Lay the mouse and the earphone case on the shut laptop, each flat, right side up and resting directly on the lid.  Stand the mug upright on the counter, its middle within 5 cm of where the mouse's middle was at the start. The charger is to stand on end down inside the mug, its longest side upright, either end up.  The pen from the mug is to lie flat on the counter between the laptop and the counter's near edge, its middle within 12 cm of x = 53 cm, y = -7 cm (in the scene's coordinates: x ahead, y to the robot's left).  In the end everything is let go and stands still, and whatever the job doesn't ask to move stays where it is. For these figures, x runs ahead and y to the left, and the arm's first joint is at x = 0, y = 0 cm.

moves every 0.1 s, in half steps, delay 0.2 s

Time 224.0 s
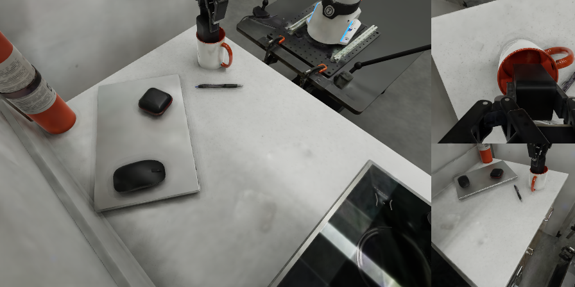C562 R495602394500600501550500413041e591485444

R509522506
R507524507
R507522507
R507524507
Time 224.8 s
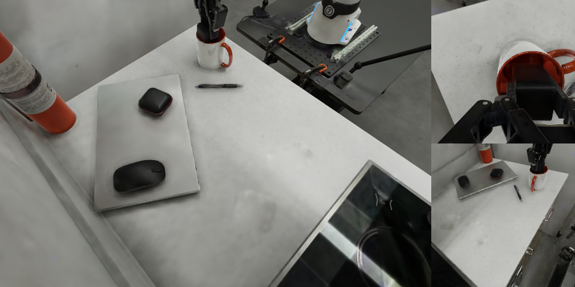C562 R495607394500600500550500413041e588486442

R507522507
R507522507
R507522507
R507522507
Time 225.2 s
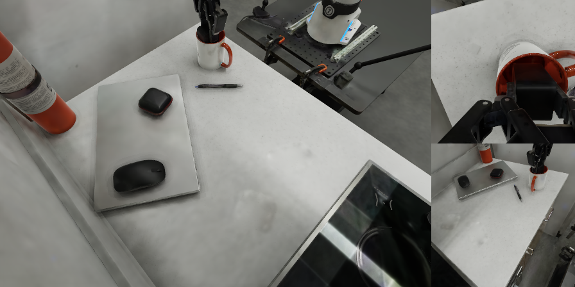C562 R495610393500600500550500413041e587486442

R507522507
R507522507
R507522507
R507522507
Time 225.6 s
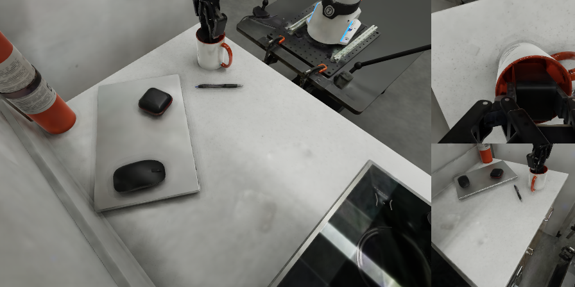C562 R495612393500600500550500413041e586486441

R507520507
R508520509
R508518509
R508516509
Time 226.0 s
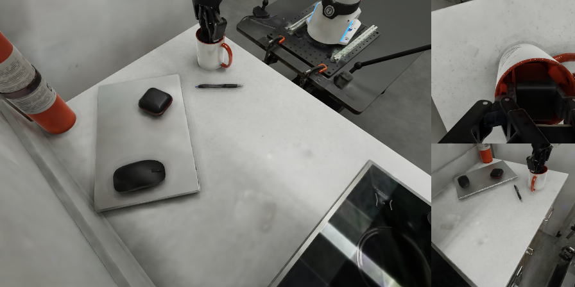C562 R495615393500600500550500413041e584487441

R508514509
R508510509
R508506509
R508504509
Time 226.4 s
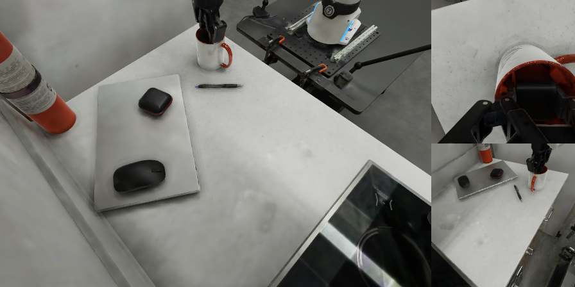C562 R495616393500600500550500413041e583487440

R510504508
R510502508
R508502509
R508502509
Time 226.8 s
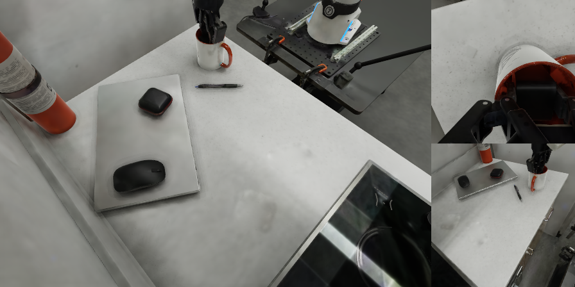C562 R495617393500600500550500413041e584487440

R507502507
R507502507
R505502505
R503502504
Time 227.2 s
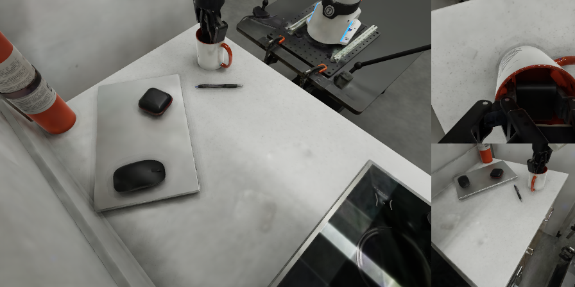C562 R496617394499600500550500413041e584487440

hold
R500500500
hold
hold
hold
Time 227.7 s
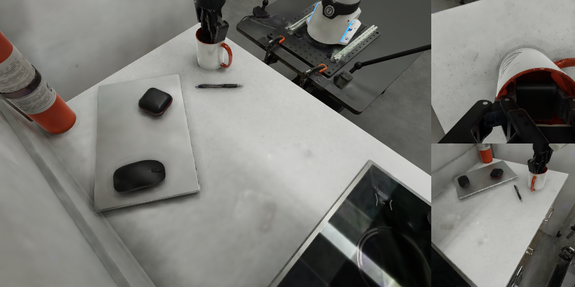C562 R496617394499600500550500413041e585487441

R500500500500500500514
R500500500500500500506
R500500500500500500506
hold
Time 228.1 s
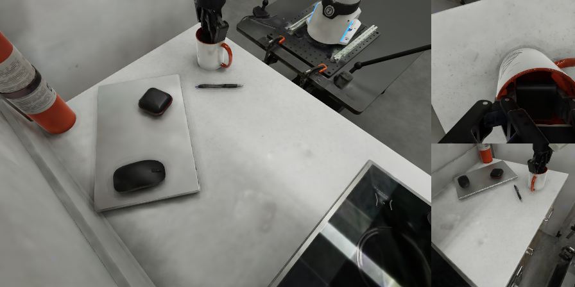C562 R496617394499600500550501413047e585487441

hold
R497496496
R497496496
R497496496
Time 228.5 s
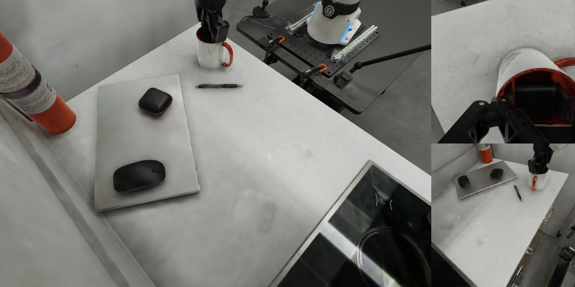C562 R496617395499600500550501413047e585487441

R497496496
R497496496
R495490495
R495484495
R495472495
R498460498
R500444500
R500432500
R502420502
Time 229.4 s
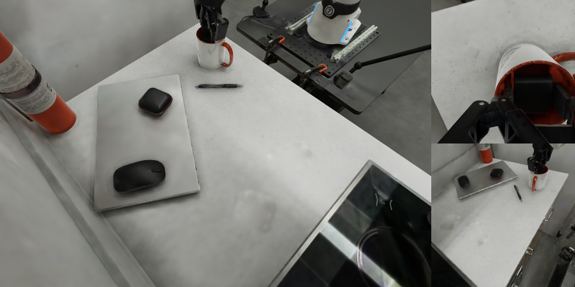C562 R495613394498600500550501413047e587486442

R502412502
R504412501499500496537
R504416501499500496537
R504432499499500496535
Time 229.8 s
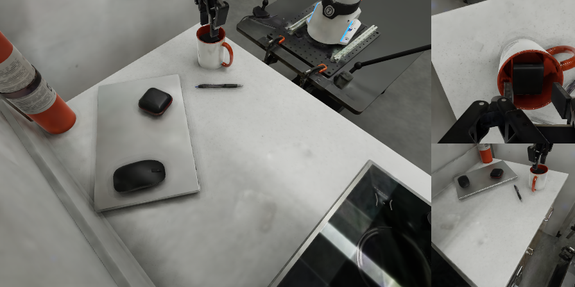C562 R495601394498600500550501413049e592485444

R504446499499500496526
R504466497499498496517
R504480497499498496508
R504490497
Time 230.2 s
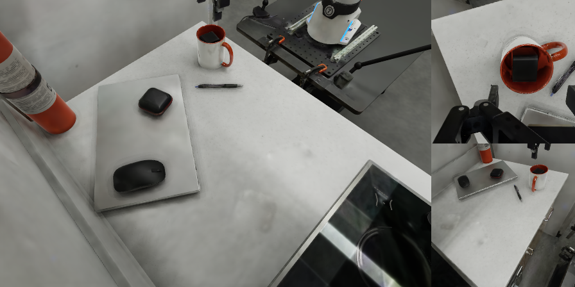C562 R495592394497600500549502413084e596484446

R504496497
R504496497
R504496497
R502496498
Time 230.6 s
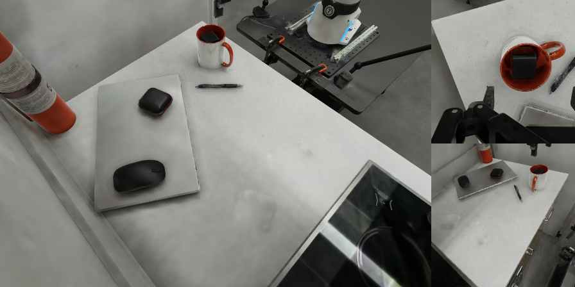C562 R495591394498600500549502413084e597484447

hold
hold
R499502496
R499502496
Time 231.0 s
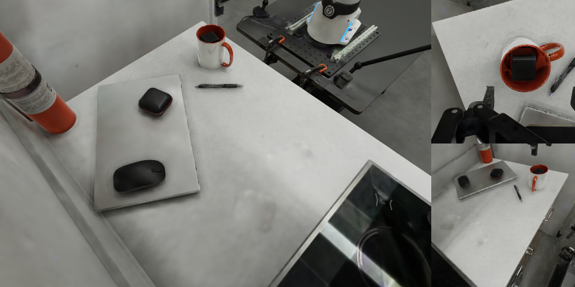C562 R496590395498600501550502413084e597484447

R499504496
R500504498
hold
hold
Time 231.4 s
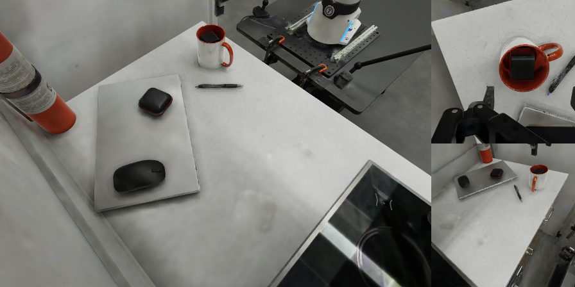C562 R496590394499600500550501414084e597484447

hold
hold
hold
hold
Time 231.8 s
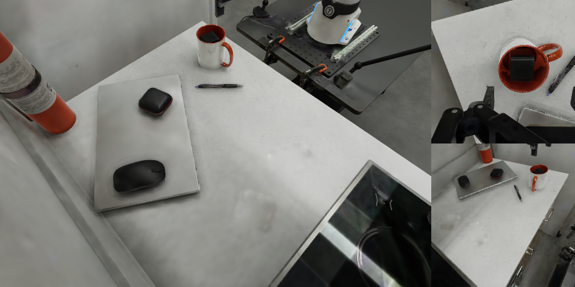C562 R496591394499600500550500414084e596484446

hold
hold
hold
hold
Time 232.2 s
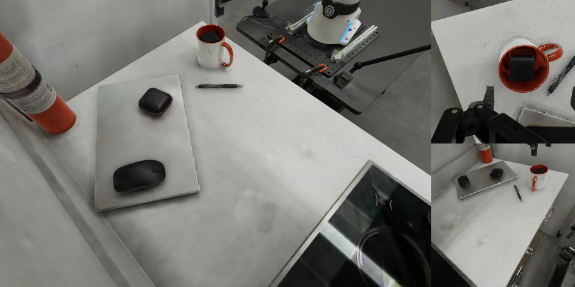C562 R496591394499600500550500414084e596484446

hold
hold
hold
hold
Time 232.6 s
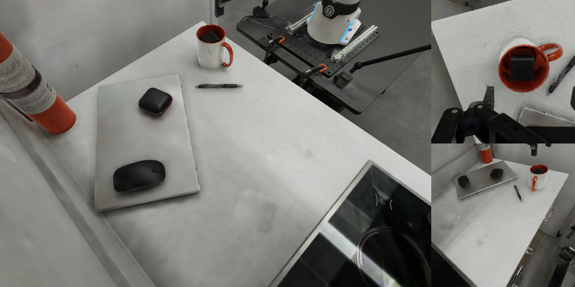C562 R496591394499600500550500414084e596484446

hold
hold
hold
hold
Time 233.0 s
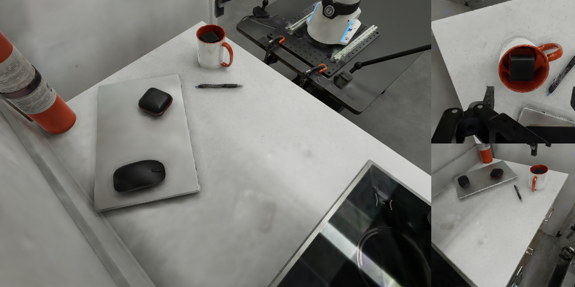C562 R496591394499600500550500414084e596484446

done
